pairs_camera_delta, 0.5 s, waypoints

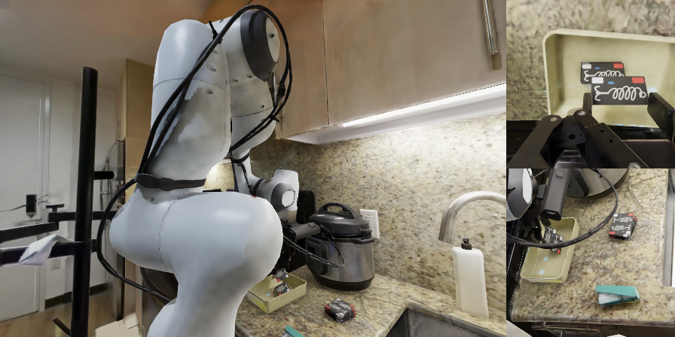R 93 348 706, -5 100 6, -77 0 -64, 55. Camera 404, -4 -100 6

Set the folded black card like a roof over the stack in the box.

position x=+6 y=+7 z=+13 rotation rx=+0.2 ry=-0.7 rz=+0.9 grip=-3
